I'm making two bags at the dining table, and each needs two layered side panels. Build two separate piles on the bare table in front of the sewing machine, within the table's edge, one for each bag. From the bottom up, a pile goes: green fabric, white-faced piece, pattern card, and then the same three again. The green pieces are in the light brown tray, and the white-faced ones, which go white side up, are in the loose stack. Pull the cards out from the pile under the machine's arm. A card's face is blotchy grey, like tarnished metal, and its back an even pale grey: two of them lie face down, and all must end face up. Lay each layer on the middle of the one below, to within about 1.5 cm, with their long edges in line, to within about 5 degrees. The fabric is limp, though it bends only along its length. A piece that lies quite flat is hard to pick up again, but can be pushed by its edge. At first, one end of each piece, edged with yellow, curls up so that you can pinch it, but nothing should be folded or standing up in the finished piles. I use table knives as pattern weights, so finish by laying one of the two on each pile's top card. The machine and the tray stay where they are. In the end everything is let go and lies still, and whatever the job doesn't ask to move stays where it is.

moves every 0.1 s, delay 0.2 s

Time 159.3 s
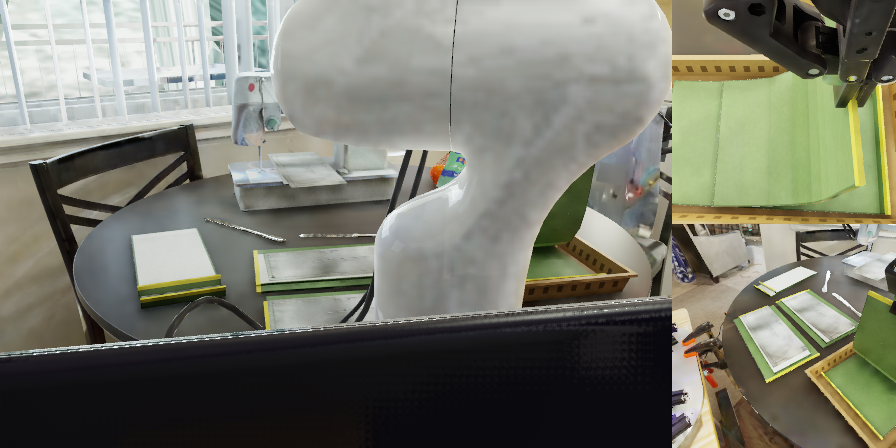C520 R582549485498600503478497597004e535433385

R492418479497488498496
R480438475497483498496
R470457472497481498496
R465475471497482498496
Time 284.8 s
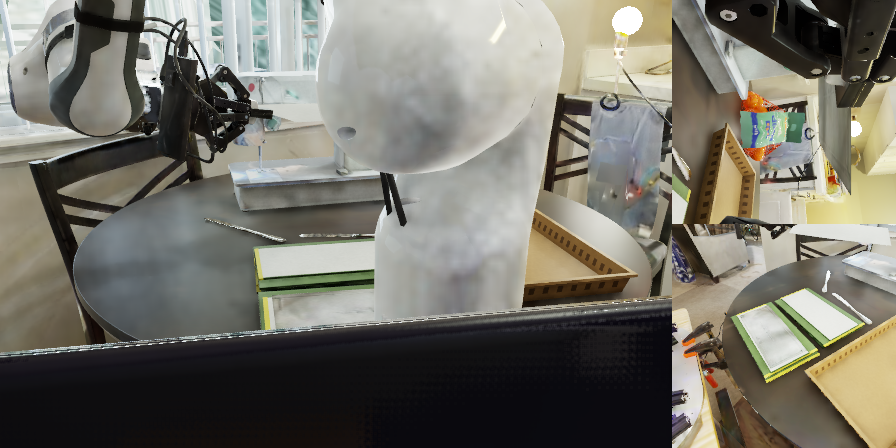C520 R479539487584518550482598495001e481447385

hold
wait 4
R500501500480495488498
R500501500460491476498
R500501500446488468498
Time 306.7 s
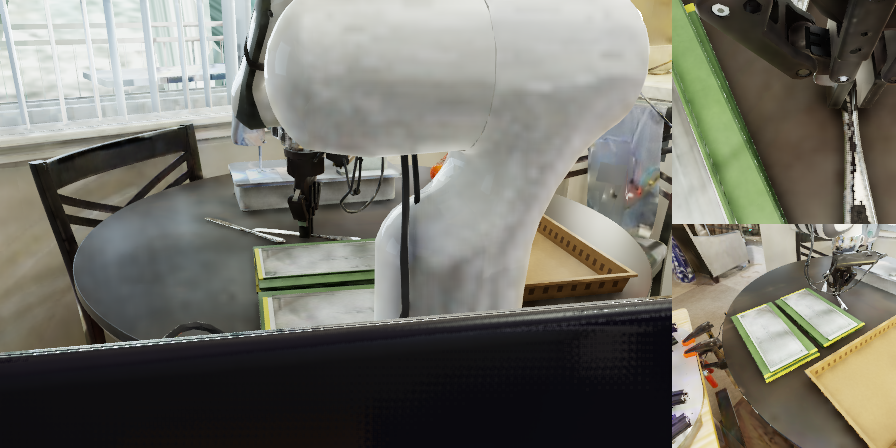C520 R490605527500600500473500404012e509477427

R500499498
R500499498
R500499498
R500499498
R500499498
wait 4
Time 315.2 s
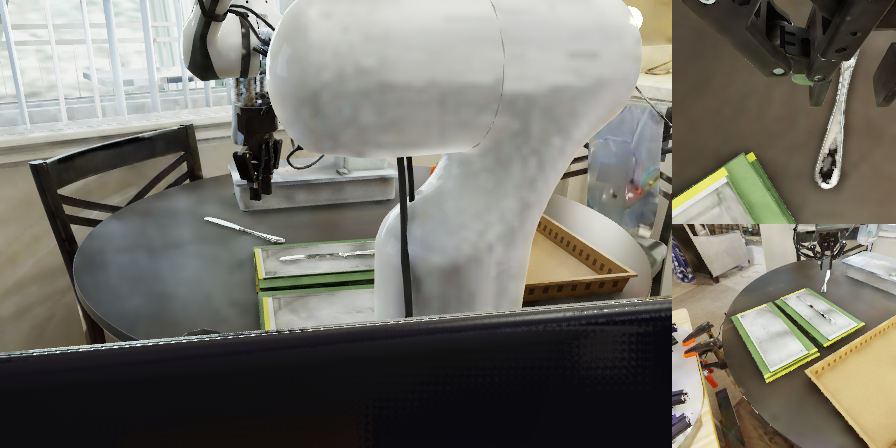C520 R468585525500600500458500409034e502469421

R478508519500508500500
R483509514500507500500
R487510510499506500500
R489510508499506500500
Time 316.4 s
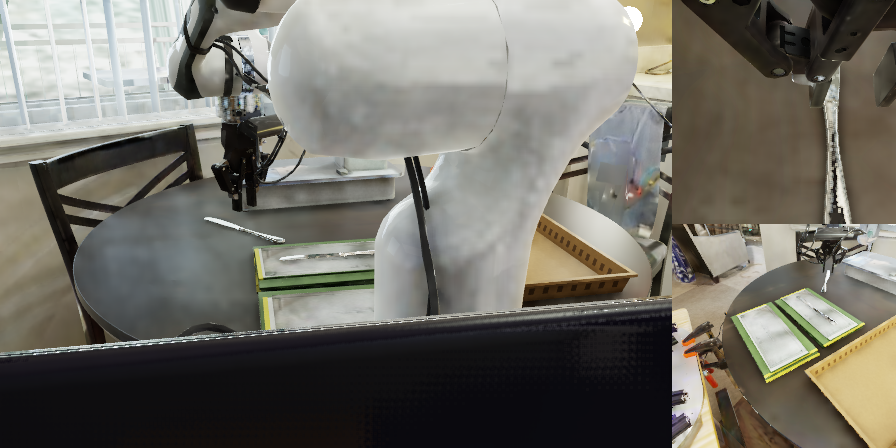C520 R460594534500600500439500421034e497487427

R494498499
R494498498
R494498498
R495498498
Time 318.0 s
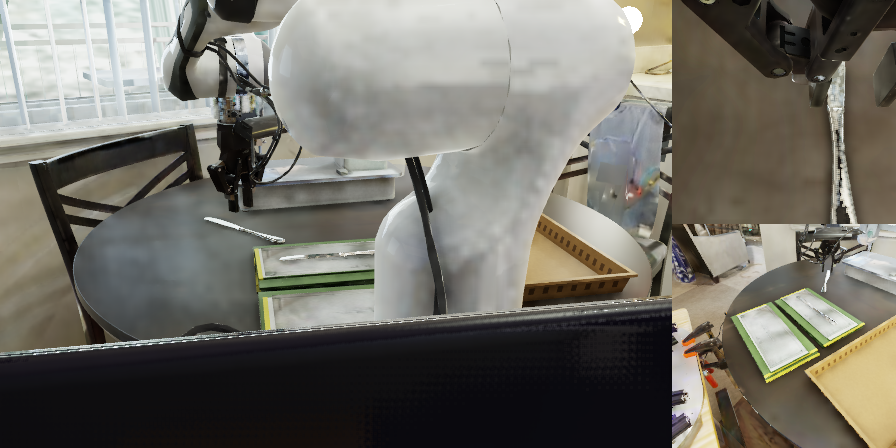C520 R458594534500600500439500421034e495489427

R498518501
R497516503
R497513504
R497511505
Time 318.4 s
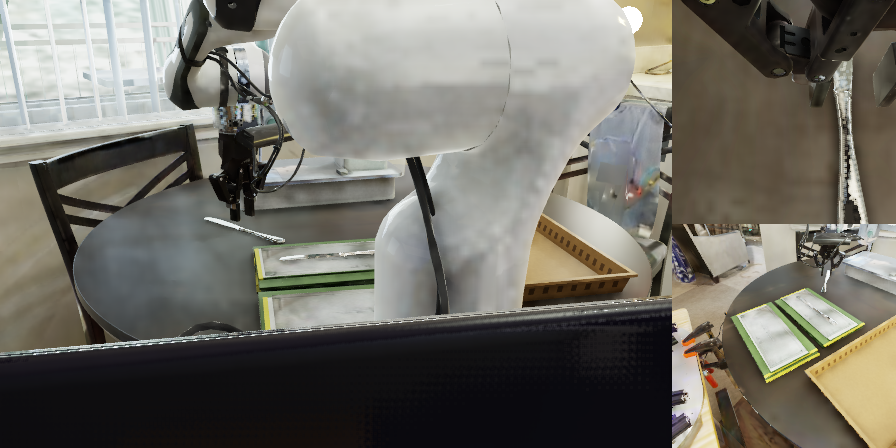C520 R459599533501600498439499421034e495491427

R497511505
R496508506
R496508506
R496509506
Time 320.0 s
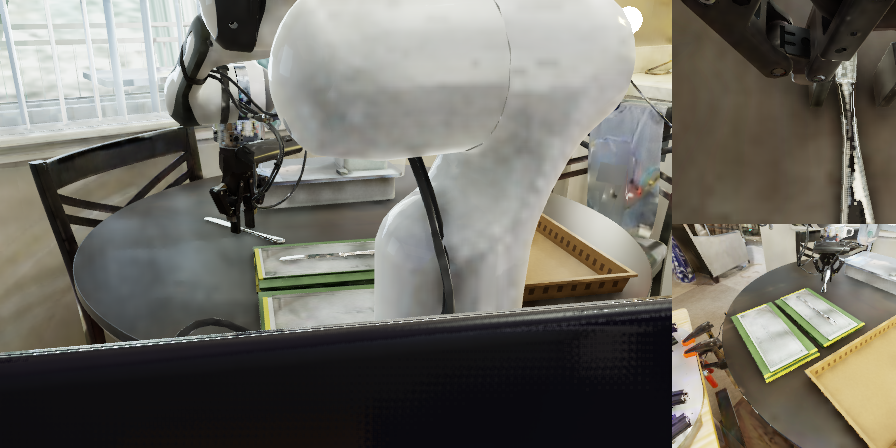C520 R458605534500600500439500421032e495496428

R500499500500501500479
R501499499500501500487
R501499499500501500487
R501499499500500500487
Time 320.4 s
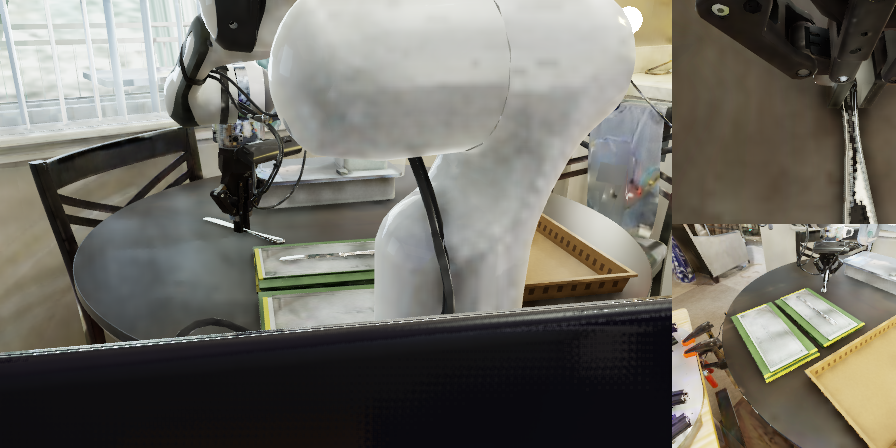C520 R458605534500600500439500421013e495496428

hold
hold
hold
hold
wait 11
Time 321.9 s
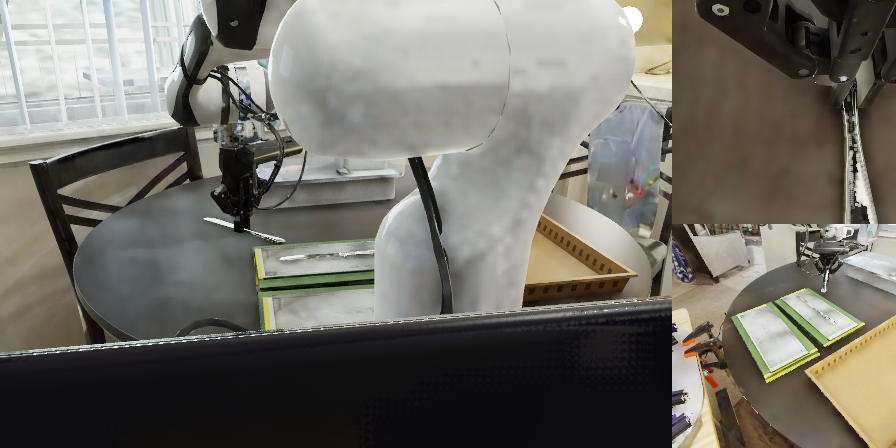C520 R458605534500600500439500421013e495496428

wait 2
R500495501
R500490501
R500472501
R500456500
R508446487499498499490
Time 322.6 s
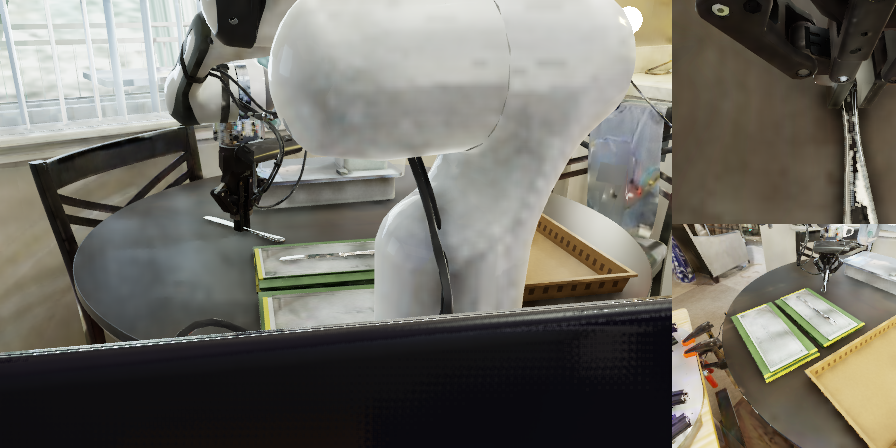C520 R458604534500600500439500421013e495494428

R516442473498495499490
R524458458496492498490
R529475450497490498490
R532490447498489499490
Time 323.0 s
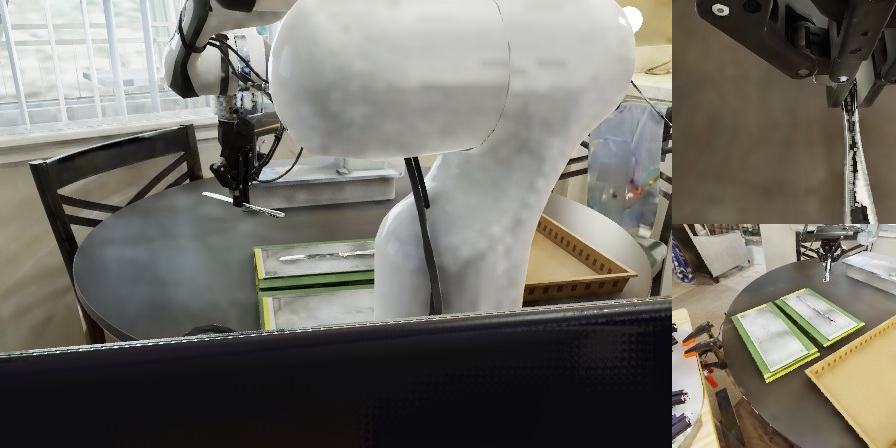C520 R459590534499600502441501419013e496484426

R525499459499492500490
R525501459499492500490
R526499460499491500490
R528497458500490501490
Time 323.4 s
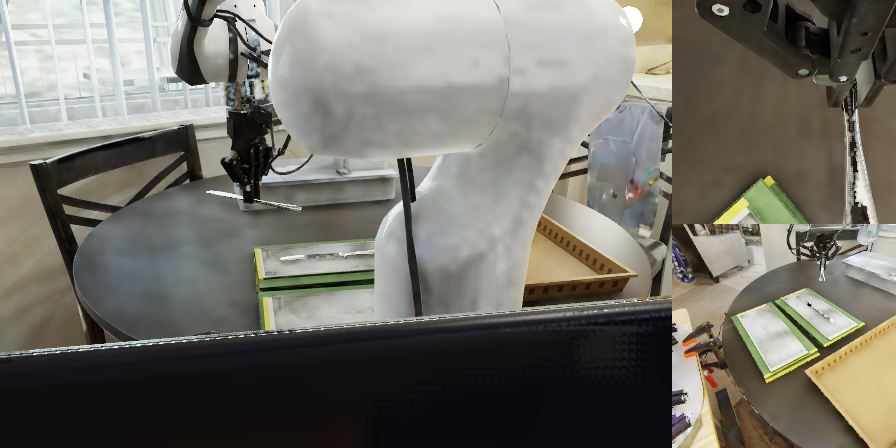C520 R466586521501600500449500414013e499468420

R522495469500493501490
R524494468501493501490
R525494467501492501490
R528495463501490501490
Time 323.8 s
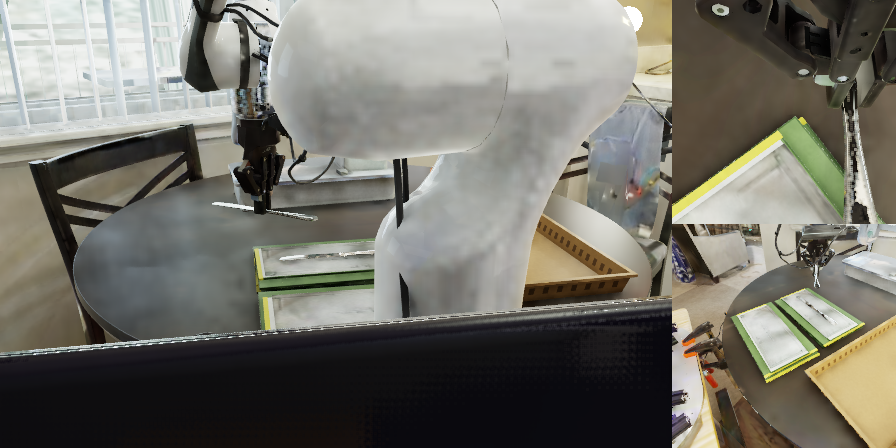C520 R472587510501600499457499410013e502459415

R522495473501493501490
R523495472501493501490
R524494471501492501490
R527495467501490501490
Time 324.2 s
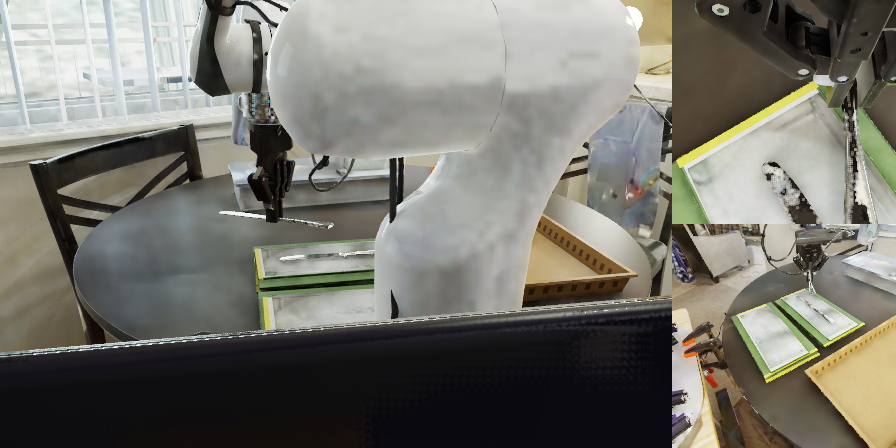C520 R478587500501600498465499406013e505452409

R522495476501493501490
R524494476502493501490
R524494474502492501490
R527495470502491501490
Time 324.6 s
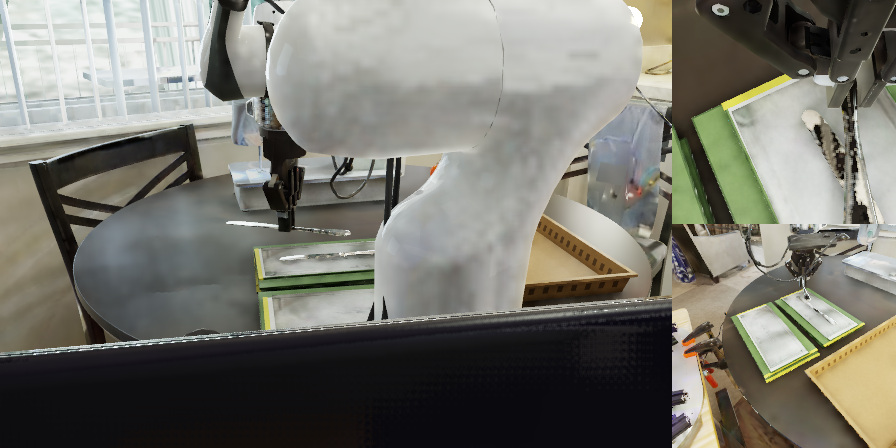C520 R484588489501600498473498404013e508446404

R522494478502494500490
R523493478502494500490
R524493476502493501490
R527494472502491501490
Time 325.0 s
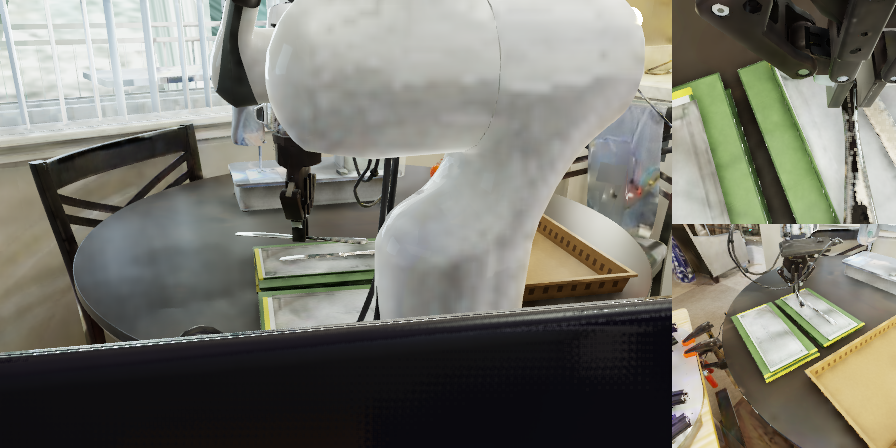C520 R491588479501600498482498402013e511442399

R522494481502494501490
R523493480502494501490
R523493478502493501490
R526494474502491501490
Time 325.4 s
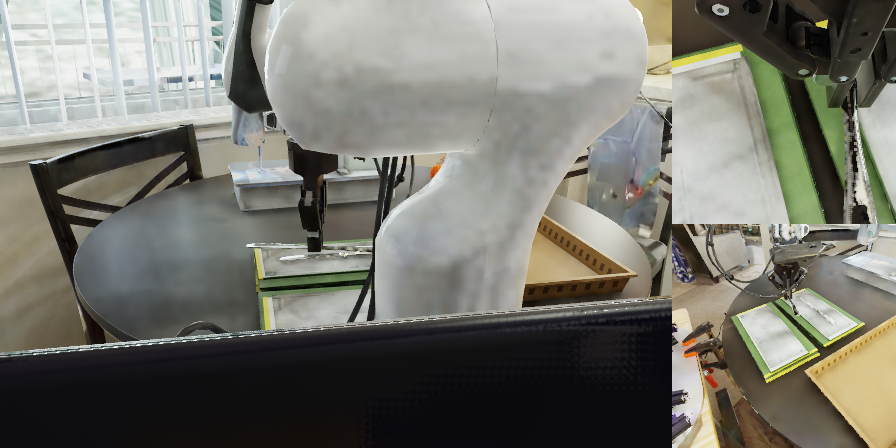C520 R497588469501600498490498401013e514438394

R521493483502494501490
R522493481502494501490
R523492480502493501490
R526493475502491501490
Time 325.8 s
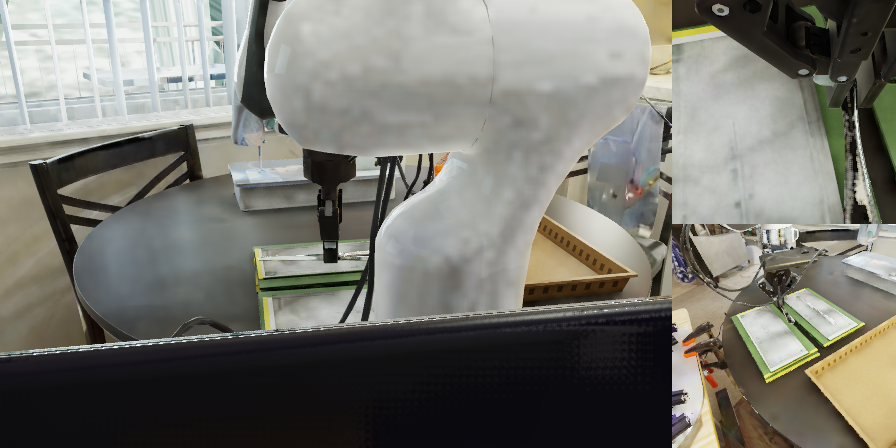C520 R503589459501600498499498400013e517435389

R521493484503494501490
R521496484503494501490
R519499486503495501490
R519502486502495501490
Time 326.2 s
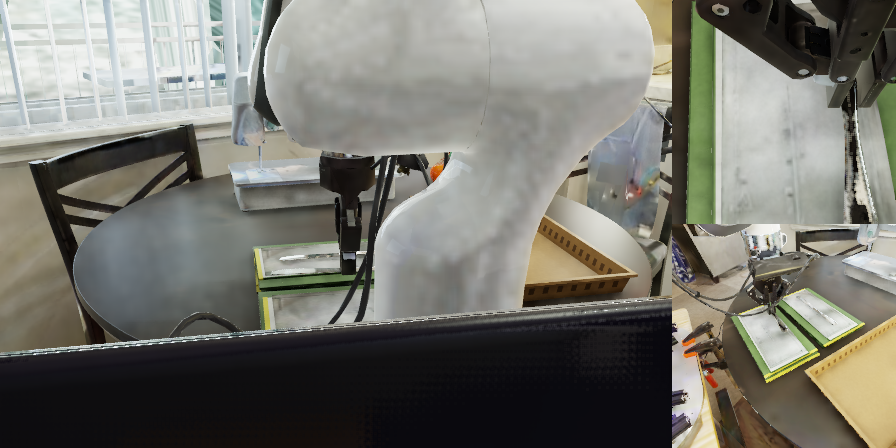C520 R509589449501600498508497400013e519432383

R516501492502496501490
R512505500502498501490
R508507508503500501490
R506509512503501501490
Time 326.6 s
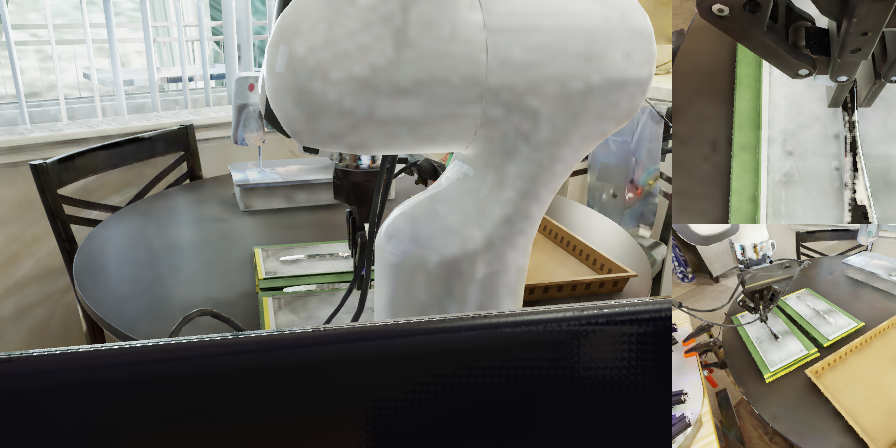C520 R514591441501600497515497401013e520431381

R505511514
R505513515
R504512516
R504510516
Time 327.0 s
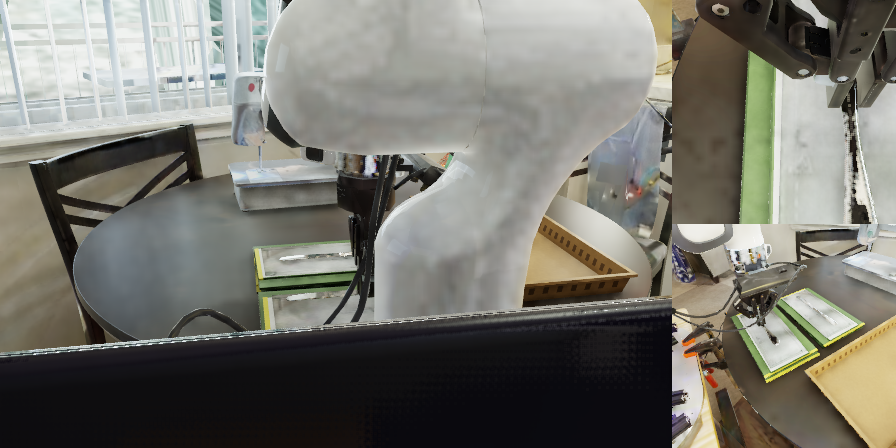C520 R515593439501600499516499401013e520431382

R504507517
R503504518
R503503519
R503503519
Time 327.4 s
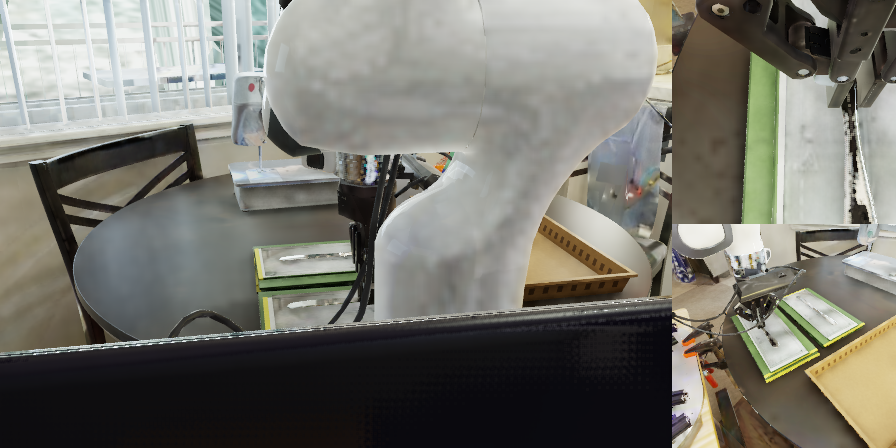C520 R515595438501600499517499401013e520432384

R503503517
R502506513
R500509508
R499511503
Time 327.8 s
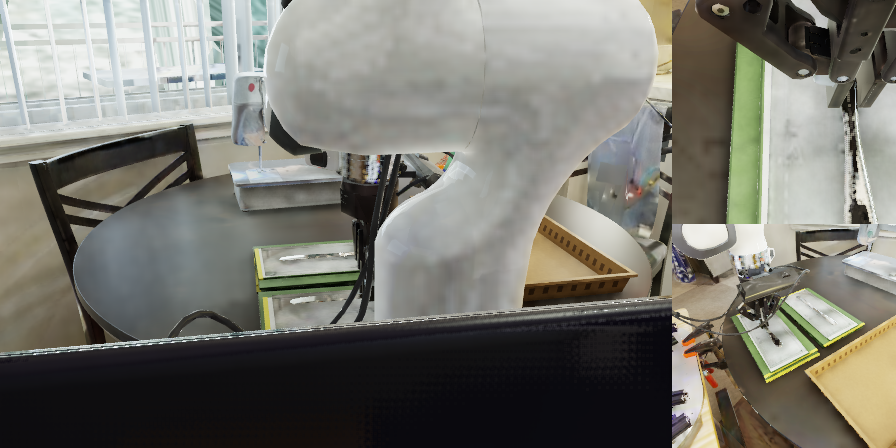C520 R516595442501600500515500401013e520433385

R499508501499499500521
R499505500499499500521
R499501501500500500521
R499499500500500500512
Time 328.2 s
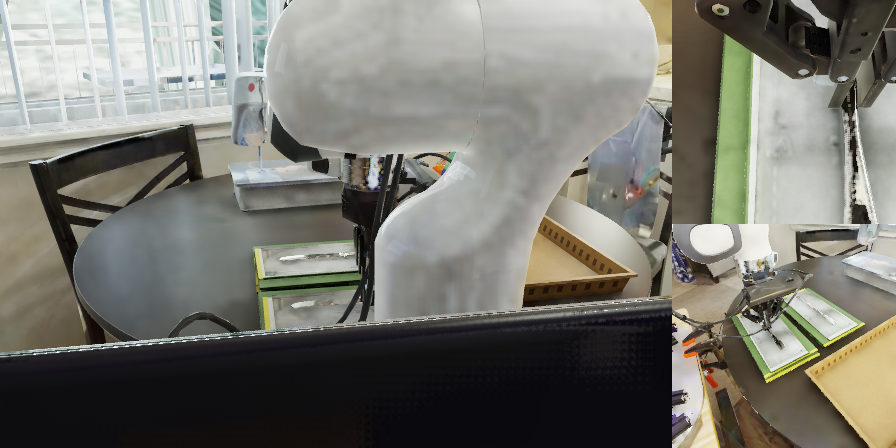C520 R516598443501600500515500401017e520435389

hold
hold
hold
hold
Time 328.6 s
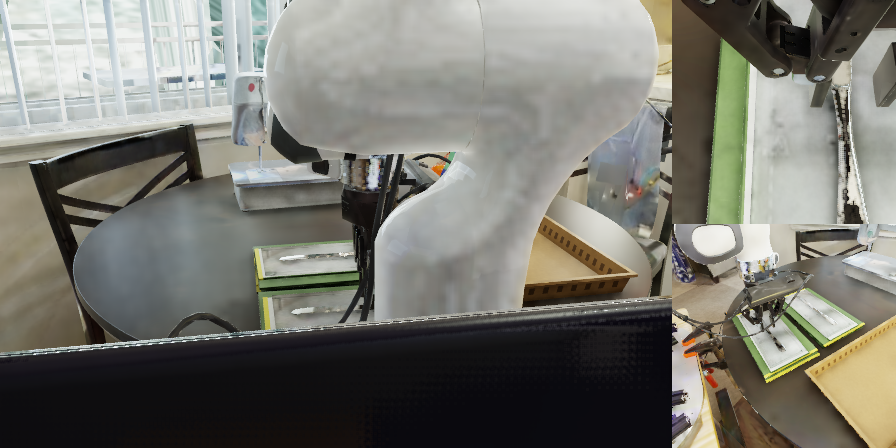C520 R516598443501600500515500401034e520435390

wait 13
R500495499
R500491499
R500482499
R500474499
R500458498500500500540
R500444496500500500540
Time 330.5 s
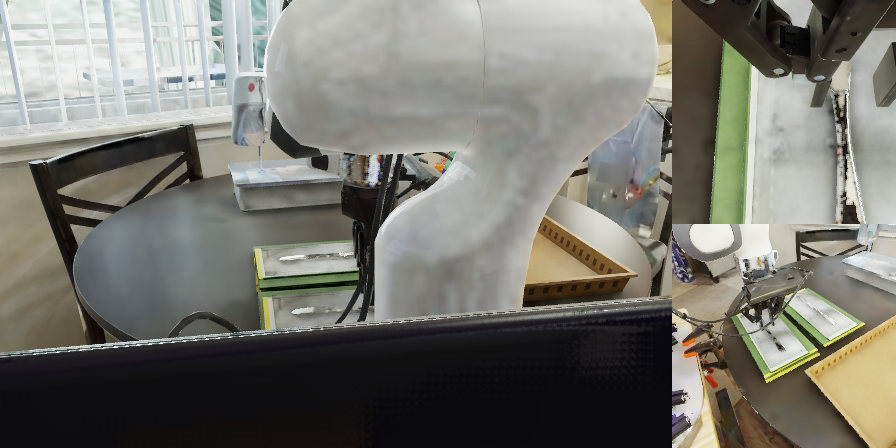C520 R516596443501600500515500401034e520434386

R501433490500500500540
R503426484501500500540
R504424479501500500532
R505424477501500500523
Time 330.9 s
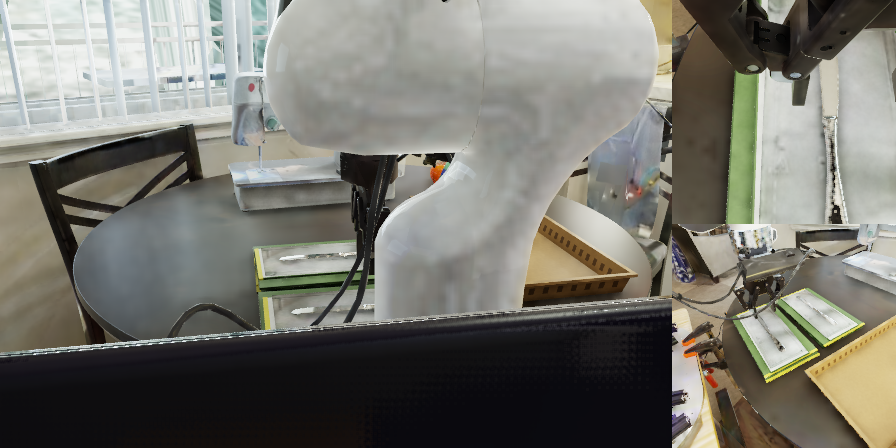C520 R516582443500600499515499401060e522429370

R505445482502501500513
R505467488
R505487493
R505499496
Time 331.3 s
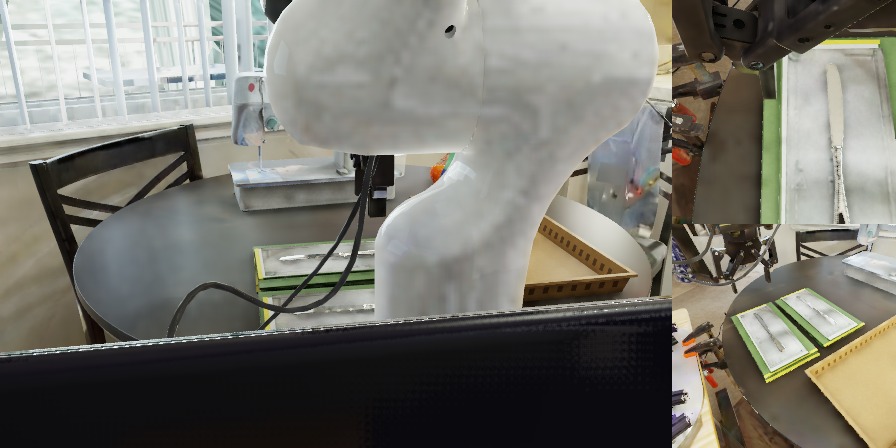C520 R515562438500600500516500401087e524427345

R504502499
R504502501
R504501503
R504501503
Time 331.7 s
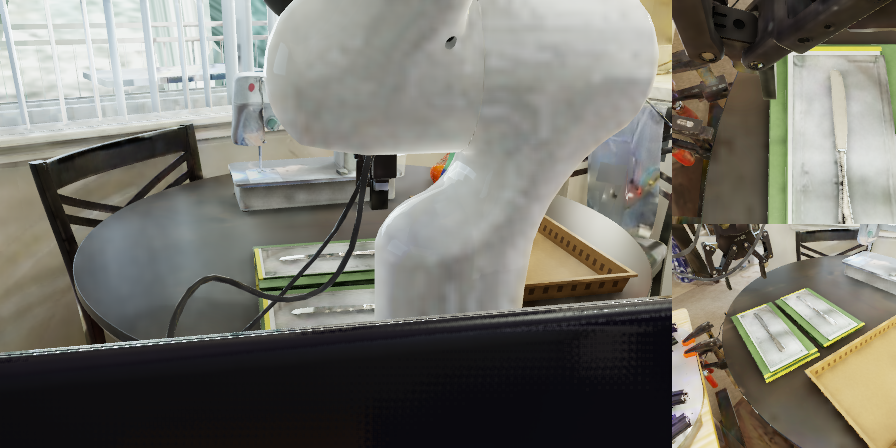C520 R516560436500600501516501401087e525428339

R503501503
R502501503
R501500503
R501500503
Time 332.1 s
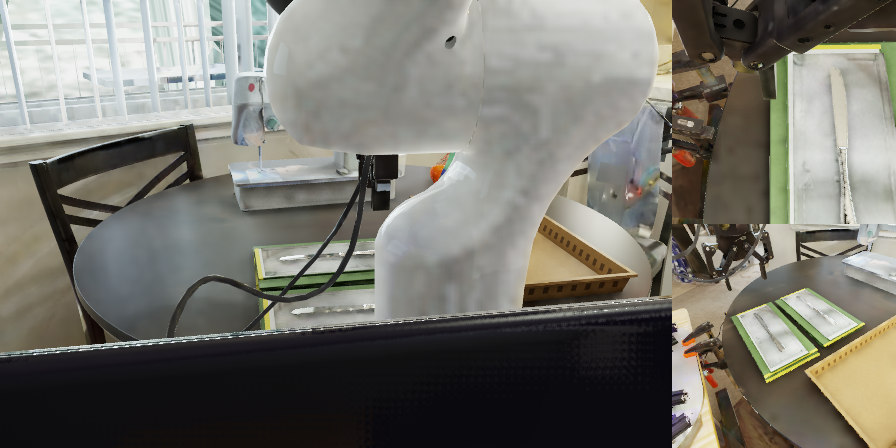C520 R516560436499600501514501401087e525428339

R500499503
hold
hold
hold
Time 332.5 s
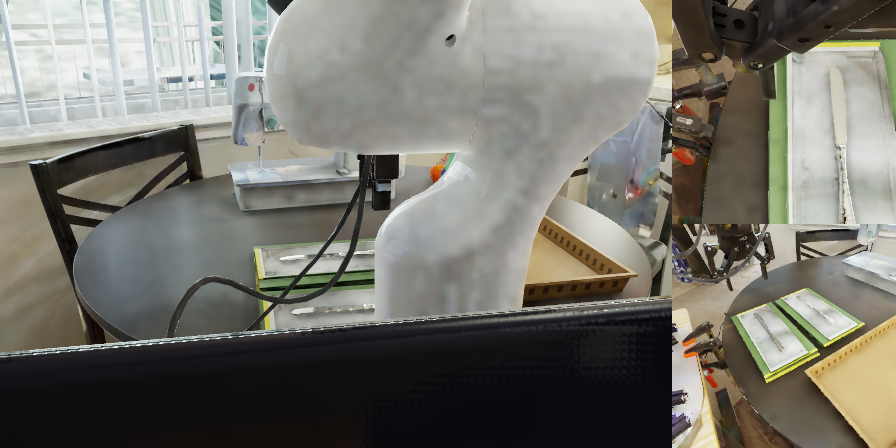C520 R517560437500600500515500401087e525427340

hold
hold
hold
hold
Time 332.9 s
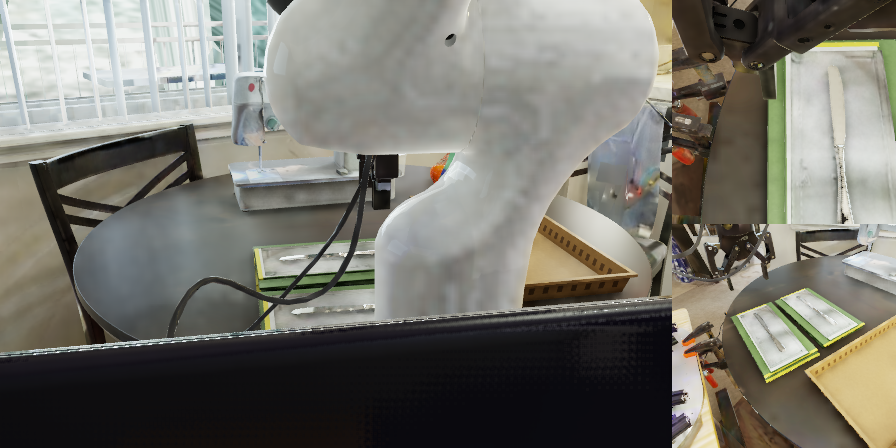C520 R517560437500600500515500401087e525427340

hold
hold
hold
hold
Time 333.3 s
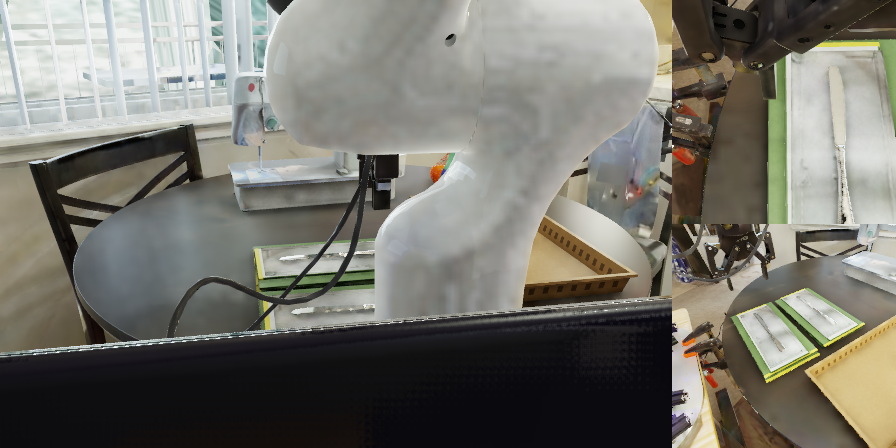C520 R517560437500600500515500401087e525427340

hold
hold
hold
hold
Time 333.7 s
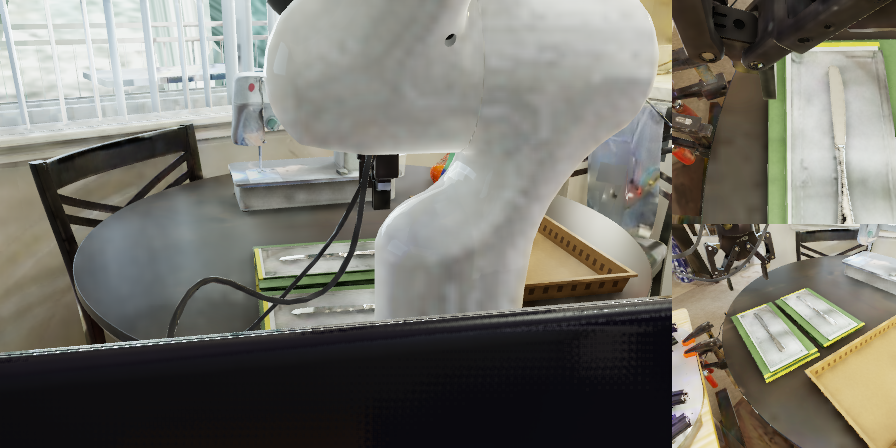C520 R517560437500600500515500401087e525427340

done
